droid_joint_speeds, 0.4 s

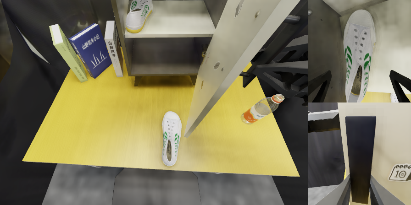R joints -24 74 34 -126 -74 37 1, 382 -147 493, 17 98 0, 98 -17 0, 28. L joints 96 3 -109 38 93 32 -71, 799 53 430, 40 23 -89, -11 -95 -29, 99. Torso joints 12. Base. Camera 217 25 651, 50 -1 -87, 0 -100 1

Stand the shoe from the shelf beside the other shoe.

[0.00, 0.00, 0.00, 0.00, 0.00, 0.00, 0.00, 1.00, -0.10, 0.03, -0.02, -0.09, -0.01, -0.08, 0.08, 0.01, 0.000, 0.000, 0.000, 0.000]
